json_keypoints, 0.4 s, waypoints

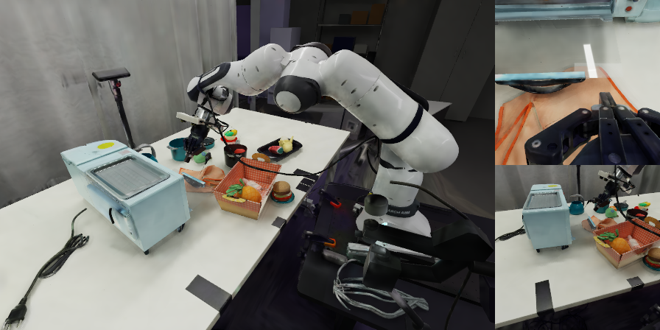R 757 9 98, 16 61 -78, 97 -25 0, 1. Camera 163 689 598, 36 -78 -52, -91 -42 0
{"arm": {"points": [738.2, -63.5, 191.7, 746.8, 12.0, 98.2, 767.2, 6.7, 98.2]}}

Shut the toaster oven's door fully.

{"arm": {"points": [758.6, -30.4, 131.8, 764.2, 43.2, 36.7, 783.7, 38.7, 36.5]}}
